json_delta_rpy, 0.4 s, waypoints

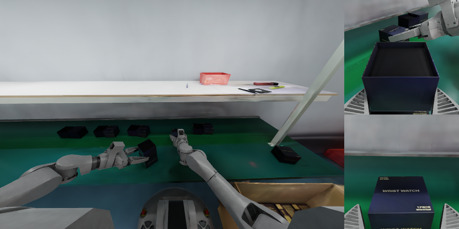R 512 -26 65, 90 6 -44, 7 -100 0, 119. L 301 215 103, 58 -64 -50, -74 -67 0, 97. Base. Camera -117 24 636, 87 0 -50, 0 -100 0

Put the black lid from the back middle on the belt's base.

{"right": {"position": {"x": 9.6, "y": 3.9, "z": -2.7}, "rotation": {"roll": 0.2, "pitch": -0.1, "yaw": 0.4}, "grip": 0.93}, "left": {"position": {"x": 0.0, "y": -0.1, "z": 0.1}, "rotation": {"roll": 0.0, "pitch": 0.1, "yaw": 0.0}, "grip": 0.75}}
